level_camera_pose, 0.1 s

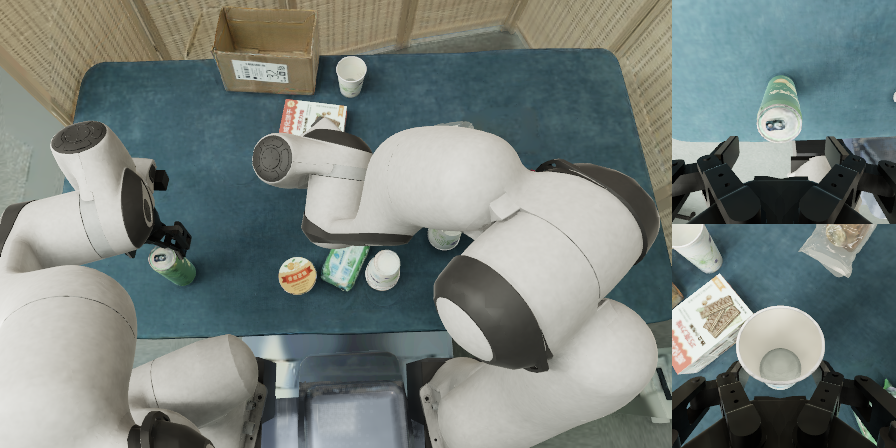R -13 944 437, 25 90 37, 68 11 -72, 63. L -336 879 232, -1 98 -22, 100 0 -2, 85. Camera 1063, 0 95 31, 100 0 0
R497736359525590537568511428063 L416720308499598478600500498085

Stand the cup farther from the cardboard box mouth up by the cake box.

R495736361533583545575506434064
